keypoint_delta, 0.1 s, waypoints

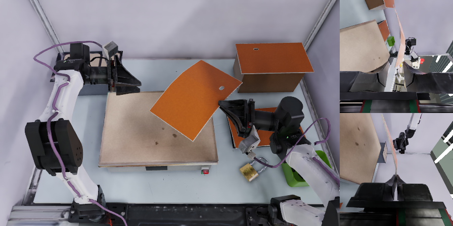R 148 645 436, -99 0 16, 0 -100 0, 3. L -118 641 517, 97 19 16, 22 -95 -22, 42. Camera 937, -1 84 54, 100 2 0

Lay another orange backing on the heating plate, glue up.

R477495489497497476497506476 L524513516497473493516469477
